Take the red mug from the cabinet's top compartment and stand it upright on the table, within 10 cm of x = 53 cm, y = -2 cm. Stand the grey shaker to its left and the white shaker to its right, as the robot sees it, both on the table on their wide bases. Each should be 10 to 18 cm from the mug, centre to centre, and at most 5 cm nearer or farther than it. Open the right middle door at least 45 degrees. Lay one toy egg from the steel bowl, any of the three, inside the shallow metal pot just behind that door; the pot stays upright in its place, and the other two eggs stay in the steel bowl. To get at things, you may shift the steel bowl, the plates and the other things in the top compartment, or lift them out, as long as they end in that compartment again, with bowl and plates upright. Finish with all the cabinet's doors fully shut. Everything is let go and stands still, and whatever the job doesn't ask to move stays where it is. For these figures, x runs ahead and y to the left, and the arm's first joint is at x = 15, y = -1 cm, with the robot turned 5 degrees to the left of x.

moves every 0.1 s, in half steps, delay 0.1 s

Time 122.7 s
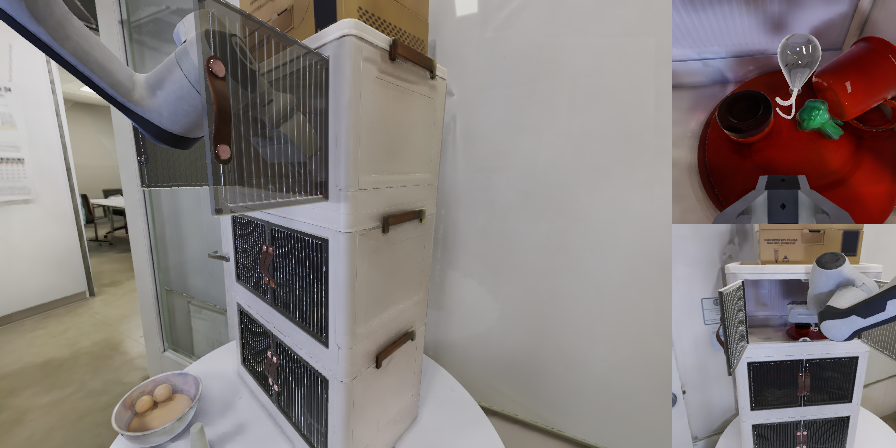C512 R483508392554576536557499418000e414449266

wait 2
R508510506
R518522513
R527534520
R536544529
R544550535
R549554541
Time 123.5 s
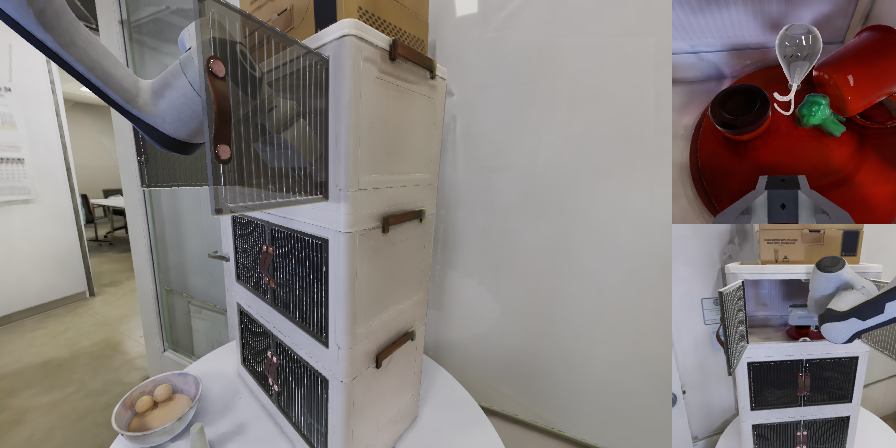C512 R484511392553577535557499418000e415449268

R548550543
R545542543
R535534541
R527528537
R519524531
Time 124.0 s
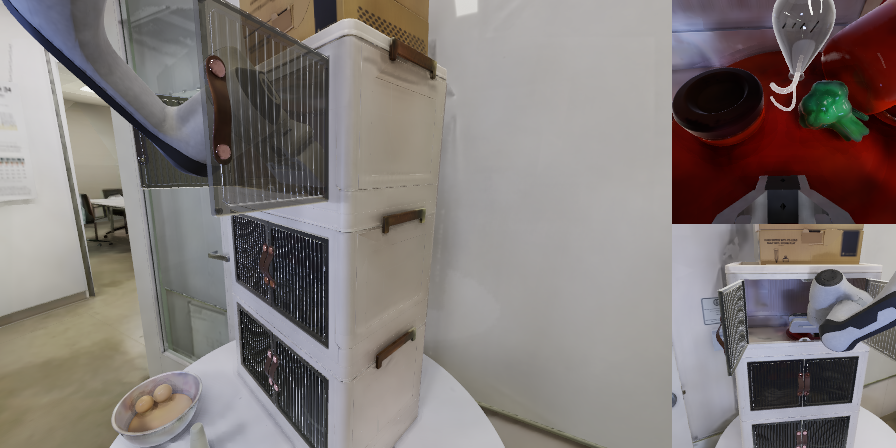C512 R489520395552578535557499418000e419450274

R515520526
R515516523
R515514521
R513516519
R511518518
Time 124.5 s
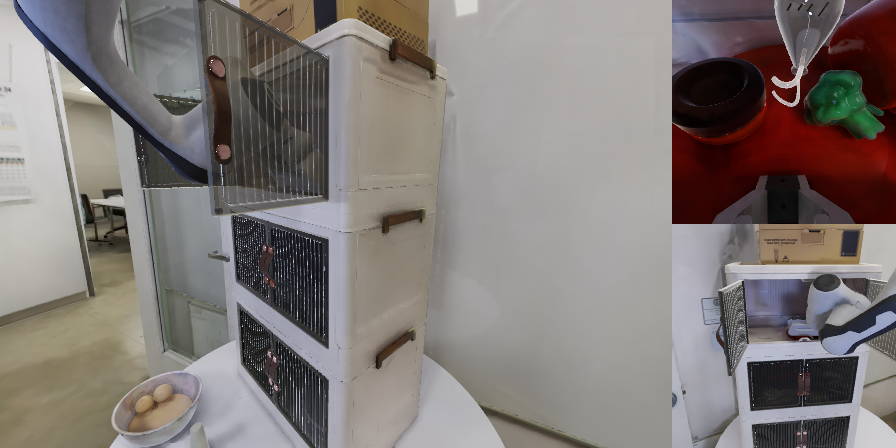C512 R489522396553578535557499418000e421450276

R508522516
R507526515
R508524513
R508524513
R508524513
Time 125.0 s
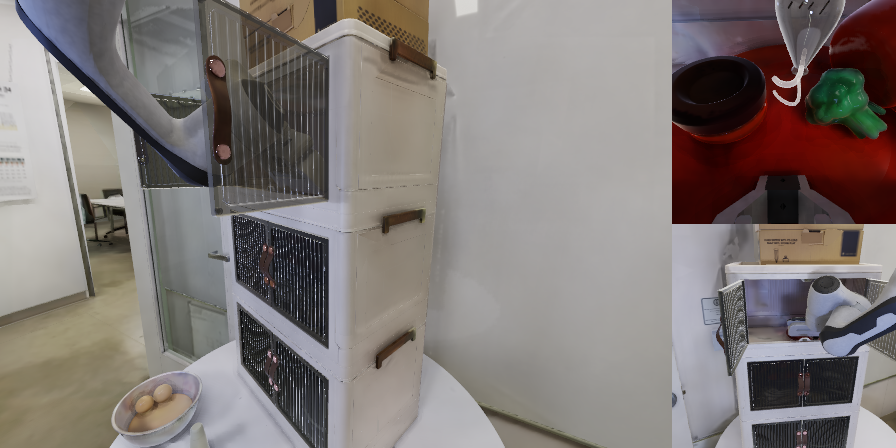C512 R489523396553577535557499418000e421450276

R506524512
R506524512
R506524512
R506524509
R504524508
